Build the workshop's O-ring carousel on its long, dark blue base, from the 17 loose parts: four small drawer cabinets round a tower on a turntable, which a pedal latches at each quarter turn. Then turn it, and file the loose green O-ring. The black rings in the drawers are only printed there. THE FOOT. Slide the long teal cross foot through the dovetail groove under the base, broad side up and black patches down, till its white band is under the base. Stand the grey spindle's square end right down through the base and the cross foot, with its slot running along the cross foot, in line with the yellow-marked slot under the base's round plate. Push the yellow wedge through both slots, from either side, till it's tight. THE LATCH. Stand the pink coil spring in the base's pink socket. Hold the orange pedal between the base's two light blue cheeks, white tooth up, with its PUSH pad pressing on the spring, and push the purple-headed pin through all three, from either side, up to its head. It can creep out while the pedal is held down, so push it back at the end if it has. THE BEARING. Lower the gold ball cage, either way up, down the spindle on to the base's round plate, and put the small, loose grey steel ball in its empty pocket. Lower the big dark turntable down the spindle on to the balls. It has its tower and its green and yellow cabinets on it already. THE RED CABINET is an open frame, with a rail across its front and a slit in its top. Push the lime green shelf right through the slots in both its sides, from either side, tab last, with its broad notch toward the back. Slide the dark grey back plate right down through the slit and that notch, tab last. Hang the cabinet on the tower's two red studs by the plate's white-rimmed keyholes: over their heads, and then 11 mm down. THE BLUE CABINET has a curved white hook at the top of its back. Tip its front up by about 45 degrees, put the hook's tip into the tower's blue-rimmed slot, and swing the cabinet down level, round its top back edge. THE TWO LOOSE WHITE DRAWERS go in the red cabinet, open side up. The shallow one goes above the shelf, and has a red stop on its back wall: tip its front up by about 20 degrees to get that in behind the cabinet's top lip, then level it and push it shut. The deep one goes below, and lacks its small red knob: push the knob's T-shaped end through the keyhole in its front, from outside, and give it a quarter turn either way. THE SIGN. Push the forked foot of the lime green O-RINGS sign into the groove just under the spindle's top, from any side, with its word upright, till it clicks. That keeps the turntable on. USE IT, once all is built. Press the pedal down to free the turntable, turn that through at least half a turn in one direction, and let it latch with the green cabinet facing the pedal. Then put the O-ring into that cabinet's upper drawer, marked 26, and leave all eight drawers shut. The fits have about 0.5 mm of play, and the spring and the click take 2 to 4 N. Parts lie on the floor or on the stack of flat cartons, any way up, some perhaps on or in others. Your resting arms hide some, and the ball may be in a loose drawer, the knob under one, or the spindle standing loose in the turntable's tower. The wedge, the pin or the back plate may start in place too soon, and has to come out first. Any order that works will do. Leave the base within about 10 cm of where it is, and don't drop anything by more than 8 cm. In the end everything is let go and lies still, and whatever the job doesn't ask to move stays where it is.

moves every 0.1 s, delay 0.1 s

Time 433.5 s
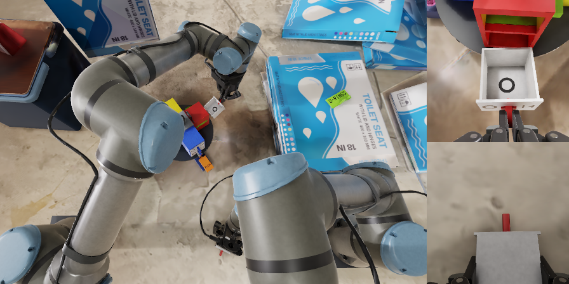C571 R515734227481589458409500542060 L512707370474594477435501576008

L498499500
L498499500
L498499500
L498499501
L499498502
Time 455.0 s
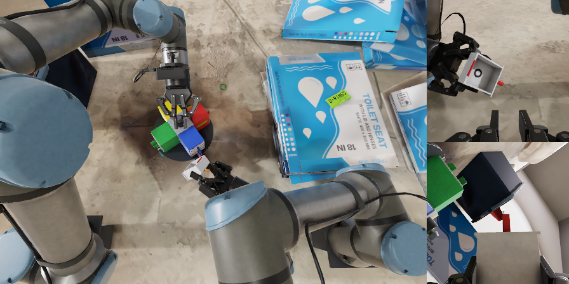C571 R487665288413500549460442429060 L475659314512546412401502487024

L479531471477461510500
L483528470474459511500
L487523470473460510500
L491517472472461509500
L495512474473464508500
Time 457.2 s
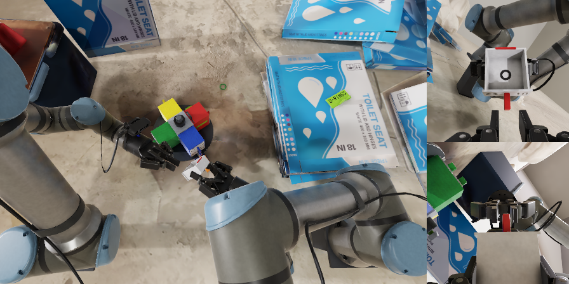C571 R487665288413500549460442429060 L474674289587500451460443429024

L508500495
L508500495
L508500495
L507500496
L506500496
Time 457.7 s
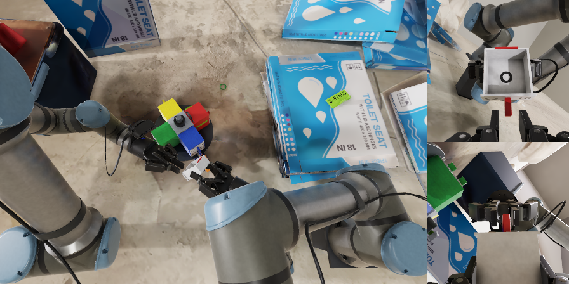C571 R487665288413500549460442429060 L477674287587500451460443429024

L505500496
L506500497
L505500497
L505500497
L504500498
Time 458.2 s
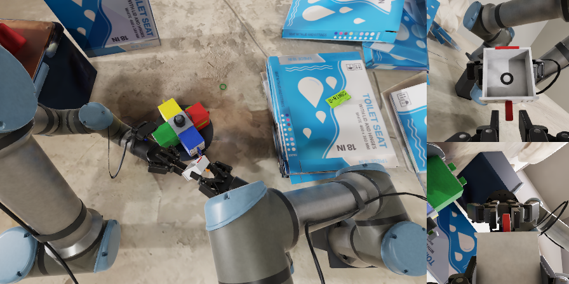C571 R487665288413500549460442429060 L479674286587500451460443429024

L503500498
L503500498
L503500498
L503500498
L503500498
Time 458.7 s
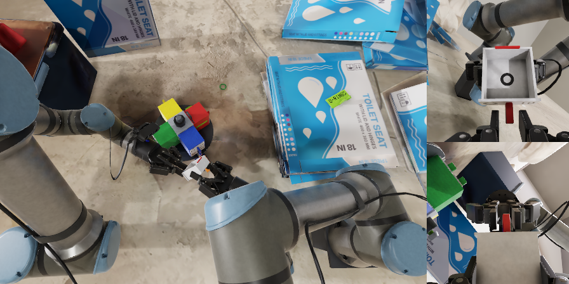C571 R487665288413500549460442429060 L480674285587500451460443429024

L503500498
L503500499
L502500499
L503500498
L503500498
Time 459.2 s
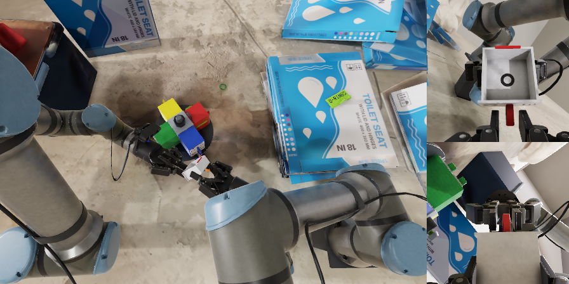C571 R487665288413500549460442429060 L481674284587500451460443429024

L503500498
L503500498
L502500498
hold
hold
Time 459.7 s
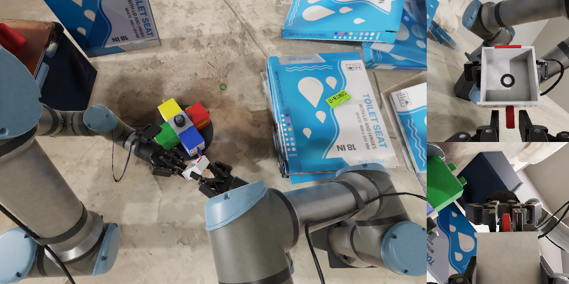C571 R487665288413500549460442429060 L482674284587500451460443429024

hold
hold
L501499500501500500476
L501499500501500500476
L500499500500500500478
L500500500500500500491
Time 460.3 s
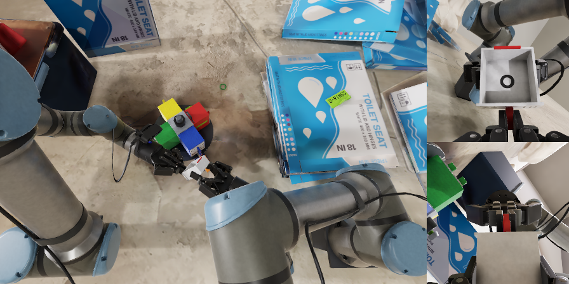C571 R487665288413500549460442429060 L483674284587500451460443428009

L500500500500500500491
L500500500500500500491
hold
R500499501500501500516
R500499501500501500516
R500499501500500500516
R500498500500500500512
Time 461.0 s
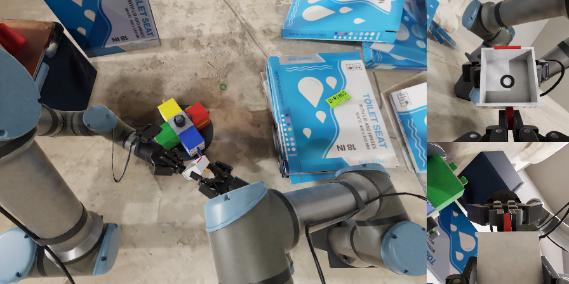C571 R487665288413500549460442429070 L483674284587500451460443428009

R505499497
R509500495
R512501493
R512501493
R512501493
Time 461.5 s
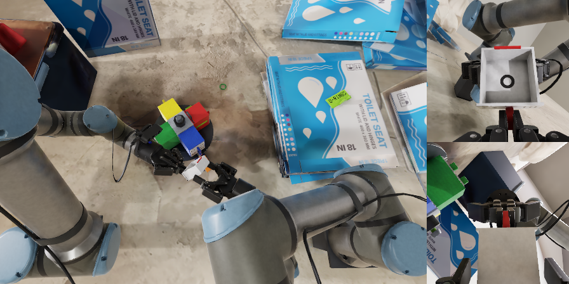C571 R490665286413500549460442429076 L483674284587500451460443428009

R512500493
R512498493
R512496493
R508497495
R511480494
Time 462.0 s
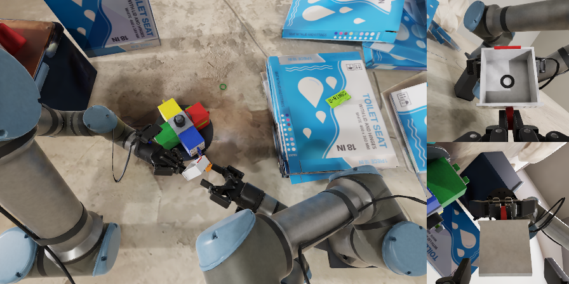C571 R496664283413500549460442429076 L483674284587500451460443428009

R515463491
R513467492
R505487497
hold
hold
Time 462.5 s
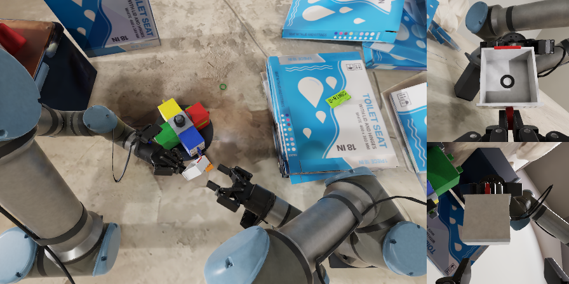C571 R500654281413500549460442429076 L483674284587500451460443428009

hold
hold
R500500502
R501499509
R502497519
R504495530
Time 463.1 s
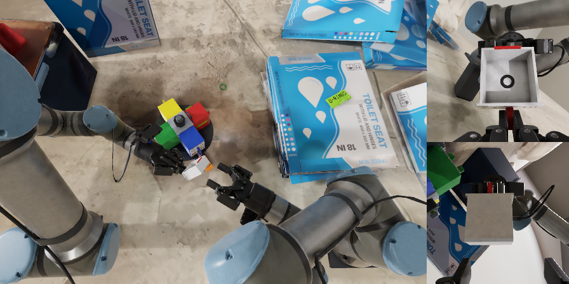C571 R500654284413500549460442429076 L483674284587500451460443428009

R507493537
R512492543
R517491547
R523491549
R527491549
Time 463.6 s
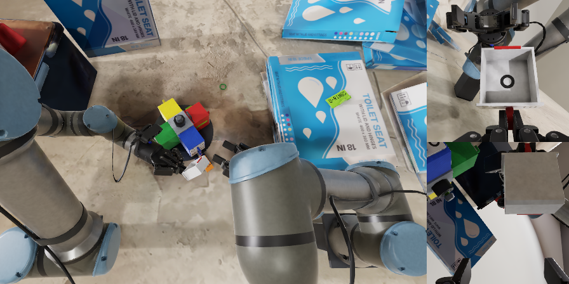C571 R505652301413501549460442429076 L483674284587500451460443428009

R531491545
R533491541
R533492534
R530493528
R524494520
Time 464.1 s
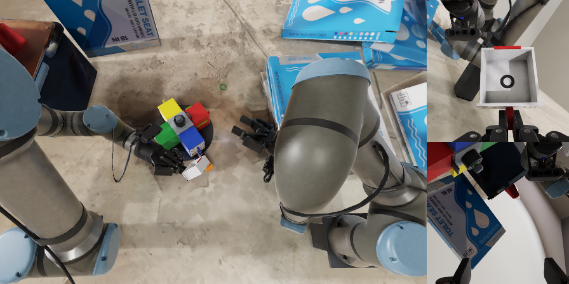C571 R519648320413501549460442429076 L483674284587500451460443428009

R516496512
R507497505
R502499501
hold
hold
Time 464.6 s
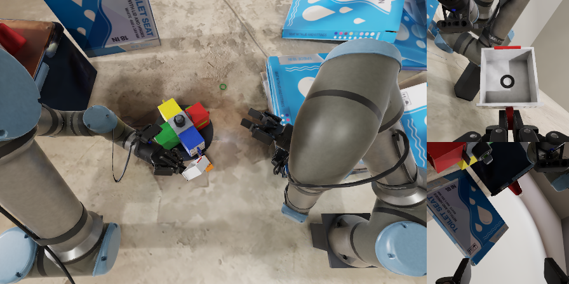C571 R524647324413500549460442429076 L483674284587500451460443428009

hold
R500500501
R501502505500500498500
R502506512501502496500
R504510519502503493500
R506513524502505491500
R509516530501506489500
R511518534501506487500
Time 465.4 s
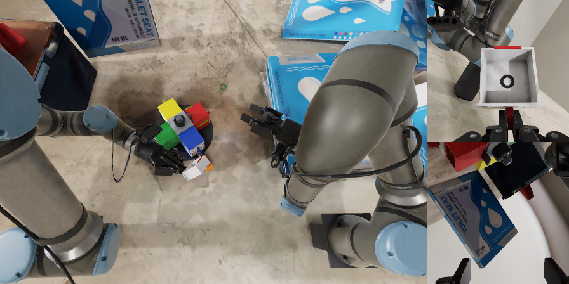C571 R526651332416508553451447430076 L483674284587500451460443428009

R516521540501507485500
R520522542501507483500
R525524545501507482500
R531525547500507481500
R537526547498507481500
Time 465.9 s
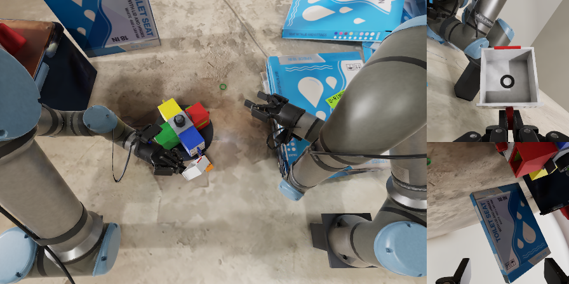C571 R536663353428530563431466437076 L483674284587500451460443428009

R543526546497507480500
R549526545496506480500
R554525542495505479500
R560524538493505480500
R564522533492504481500
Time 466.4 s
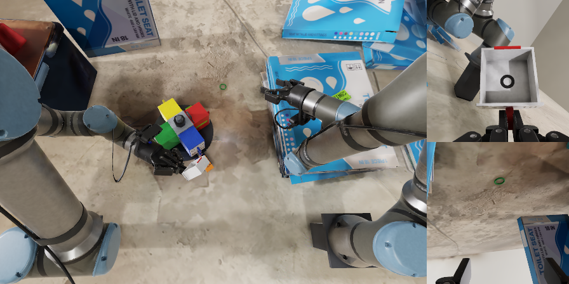C571 R558676373448555565417487446076 L483674284587500451460443428009

R568520528491504482500
R571517523490503483500
R573515516489502484500
R573513510488501486500
R572510503488501487500
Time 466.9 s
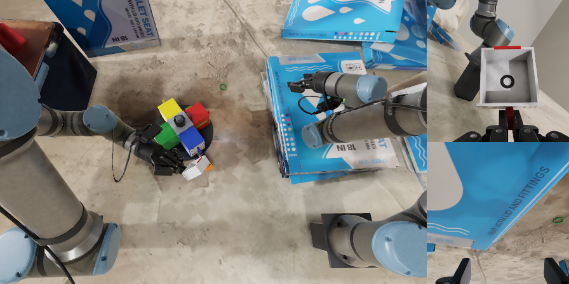C571 R591685383469577556413501451076 L483674284587500451460443428009

R571507497488501489500
R568504492488501490500
R564502488488500492500
R559500484488500494500
R555498481489499496500
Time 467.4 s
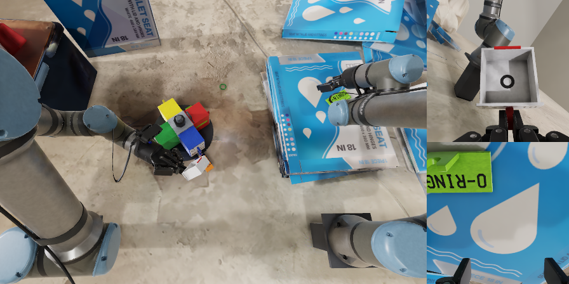C571 R619687380482589541413505451076 L483674284587500451460443428009

R549497480489499497500
R543496480491499497500
R537495480492500498500
R530495482493500499500
R524495485494500499500
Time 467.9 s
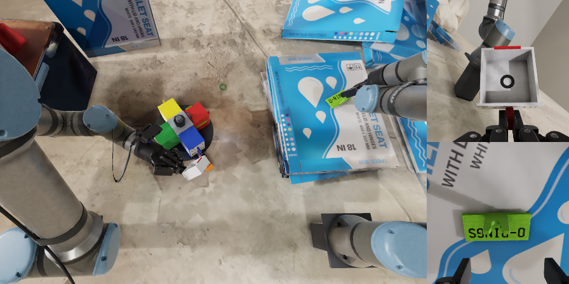C571 R640686371486595526413501450076 L483674284587500451460443428009

R516496489496499500500
R510497493
R504498498
hold
hold
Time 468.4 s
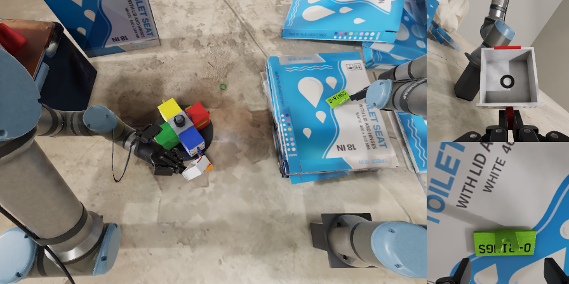C571 R646685367486597522414498450076 L483674284587500451460443428009

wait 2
R499505501500500499482
R497510502500500498482
R496515503500501498483
R496515503
R497511502
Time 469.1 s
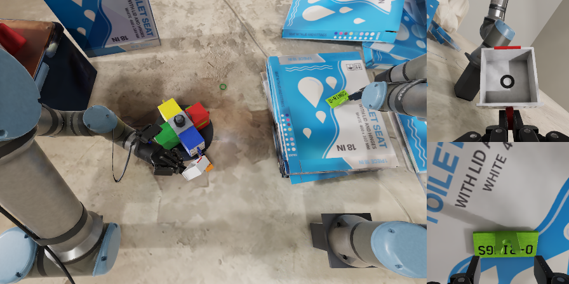C571 R645688368487597522413500450058 L483674284587500451460443428009

R497510501499500499500
R498510501
R498511501
R498510502
R498510502500500499500
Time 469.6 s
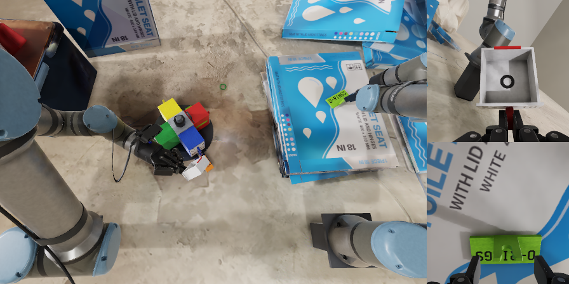C571 R644693369488597522413501450059 L483674284587500451460443428009

R498510502
R498508501
R499508500
R499507500
R499507501
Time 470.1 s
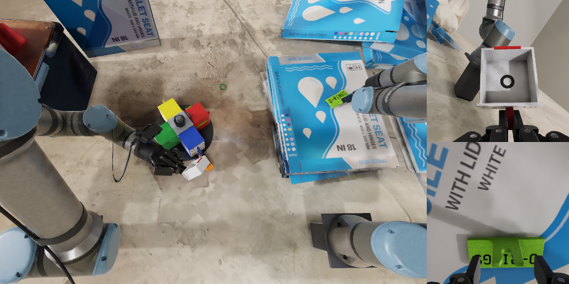C571 R643696370489597522413501450059 L483674284587500451460443428009

R499506501
R499506501
R499505501
R499504500
R499504501
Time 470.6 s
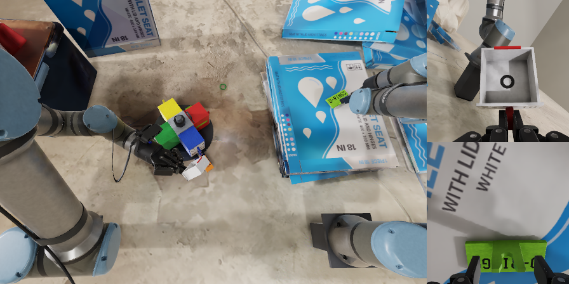C571 R643698370489597522413501450059 L483674284587500451460443428009

R499504500
R499505500
R500504500
R500504500
R500504500
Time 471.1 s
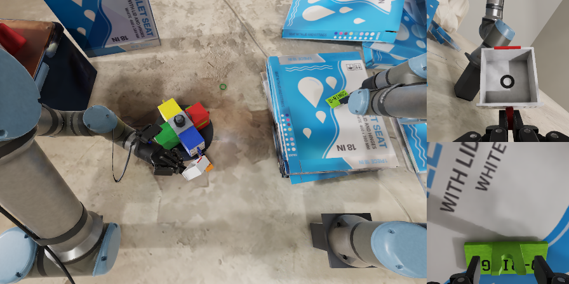C571 R643699370489597522413501450059 L483674284587500451460443428009

R499504501
R499504501
R499504501
R500504500
R500504500
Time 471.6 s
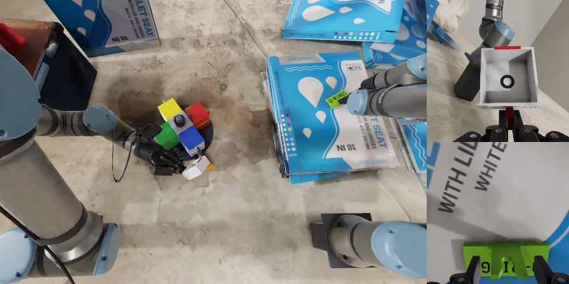C571 R643700370489597522413501450059 L483674284587500451460443428009

R499503500
R499502500
hold
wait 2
R500501500500500500460
R500500500500500500460
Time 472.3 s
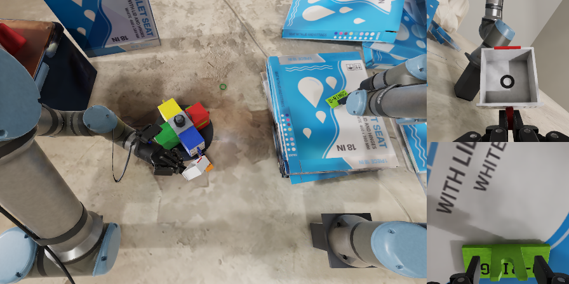C571 R642701371489597522413501450058 L483674284587500451460443428009

R500500500500500500460
R500500500500500500460
R500500500500500500466
R500500500500500500466
R500500500500500500466 L500501500503503500491
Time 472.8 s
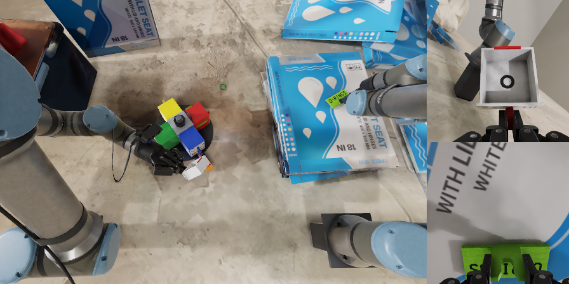C571 R642701371489597522413501450034 L483674284587500451460443428009

L500504501510509498491
L500509504521519496491
L500514509531528494491
L501518516539537492491
L504519526545545490491
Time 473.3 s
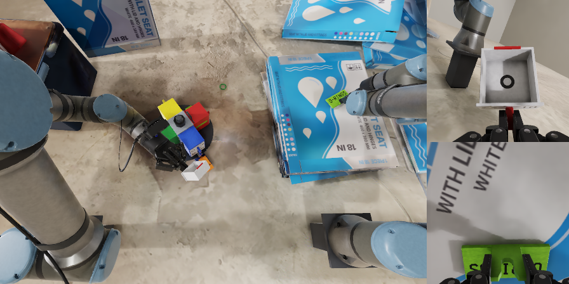C571 R642701371489597522413501450034 L482677286572514432438467429009

L510518540548551488491
L519512554550555487491
L531502566549556487491
L545487572548556488491
L558473573545554490491
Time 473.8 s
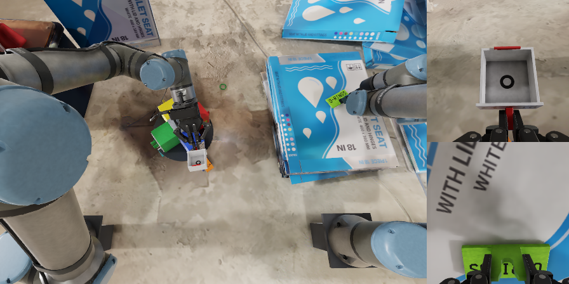C571 R642701371489597522413501450034 L493681312509572431402519507009

L567460567541550491491
L569451557536543493491
L564449544530535495491
L551456530523526497491
L533471516514516498491
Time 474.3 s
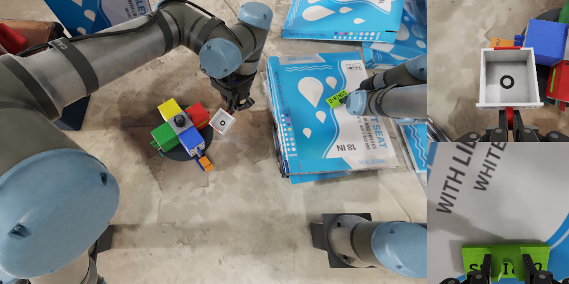C571 R642701371489597522413501450034 L521661337487598482431504572009

L514487506506506499491
L504497501
hold
hold
hold
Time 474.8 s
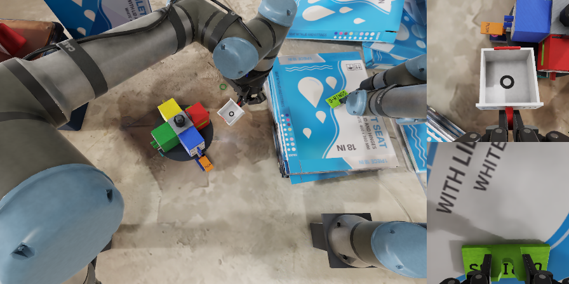C571 R642701371489597522413501450034 L525657339487598488435501576009

L498520523
L488567571
L472612611
L475585580
L479560551
L491522518
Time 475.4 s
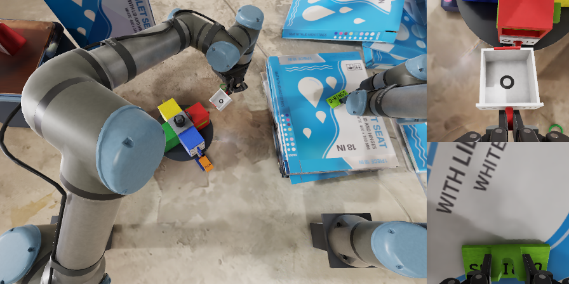C571 R642701371489597522413501450034 L518688368487598488435501576009

L493517515
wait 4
L497502498
L495503497
L494503497
L496501498
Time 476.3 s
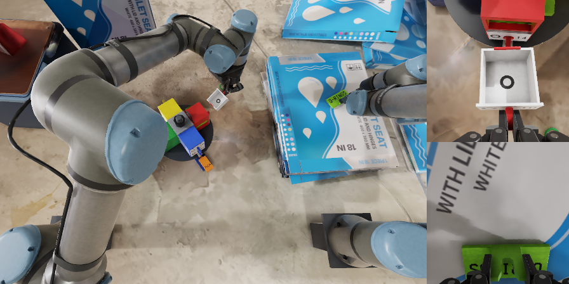C571 R642701371489597522413501450034 L515694372487598488435501576009

L496502498
L496502498
L496501499
L497501499
L497501499
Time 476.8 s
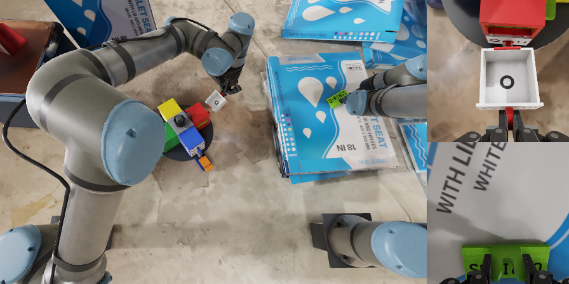C571 R642701371489597522413501450034 L513695370487598488435501576009

L497501499
L497500499
L497500499
L498500500
L498500500
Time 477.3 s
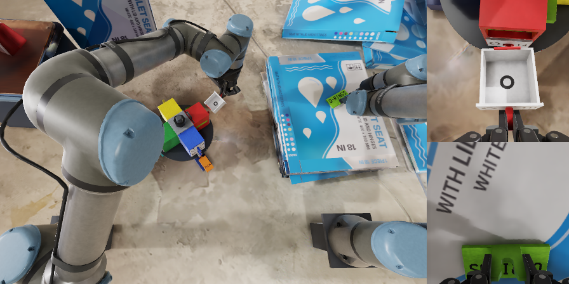C571 R642701371489597522413501450034 L512696370487598488435501576009

L498500500
L497501499
L497500499
L497500499
L498500500
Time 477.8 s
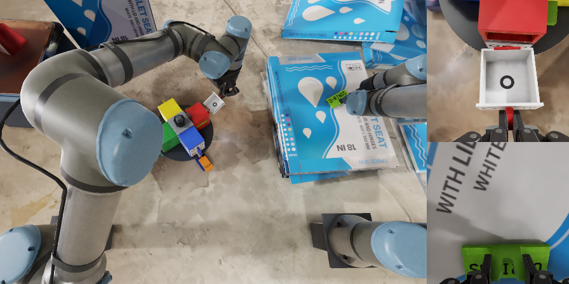C571 R642701371489597522413501450034 L511696369487598488435501576009

L498500500
L498500500
L498500500
hold
hold
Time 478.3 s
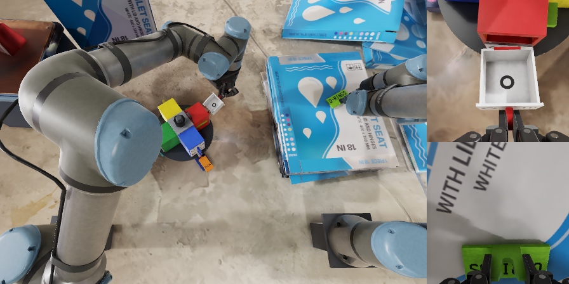C571 R642701371489597522413501450034 L511696369487598488435501576009

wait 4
L499500499
L498500499
L498500498500500501491
L498500499
L498500498
L499500497
L498500497500501501491
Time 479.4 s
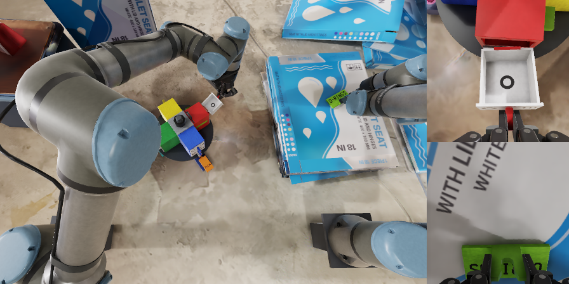C571 R642701371489597522413501450034 L509696368486598488435500576009

L499500498
L499500498
L500500498
L499500497
L499500498
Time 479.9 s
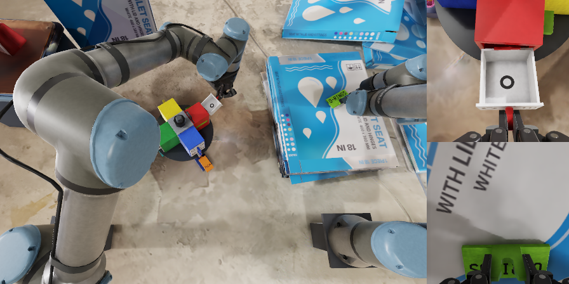C571 R642701371489597522413501450034 L508696368486598488436500576009

hold
L499500500
L498500500
L497500501
L498500501
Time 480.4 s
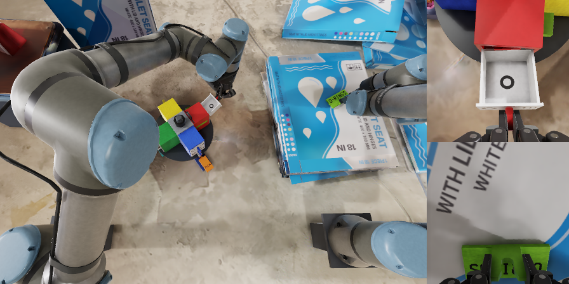C571 R642701371489597522413501450034 L508696367486598488436500577009

L498501500
L498501499
L498500499
L498500499
L499500498
